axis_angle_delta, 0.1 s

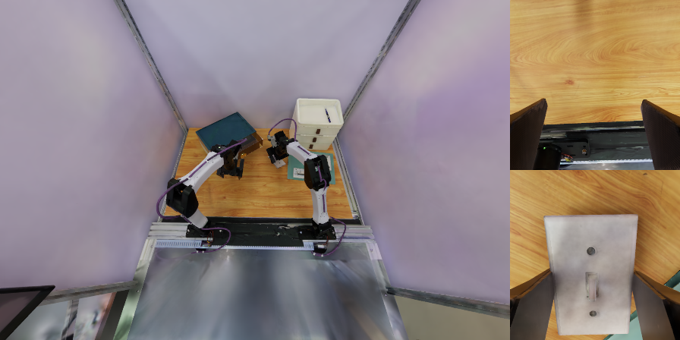R 460 -107 40, 37 23 -90, 51 -86 -1, 69. L 272 168 145, 24 -1 -97, -8 -100 -1, 85. Camera -158 25 954, 50 1 -86, 2 -100 0

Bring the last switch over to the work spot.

right position: 0.6 0.2 2.3; rotation: 0.38 -0.93 -0.02 2.7; gripper: 5.6
left position: 0.0 0.0 0.0; rotation: 0.68 0.73 0.02 0.1
